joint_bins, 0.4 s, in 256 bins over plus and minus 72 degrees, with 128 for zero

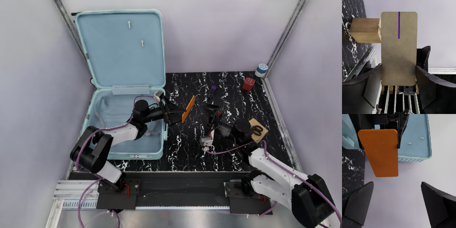R joints 31 55 23 33 -30 -89, 269 -81 272, 49 87 2, -1 -2 100, 86. L joints -28 87 38 47 43 -90, 276 3 242, 33 -94 -1, 1 -1 100, 62. Camera -197 10 958, 55 5 -83, 4 -100 -4

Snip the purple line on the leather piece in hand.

119 114 141 84 132 140 254 131 126 143 96 138 162 60
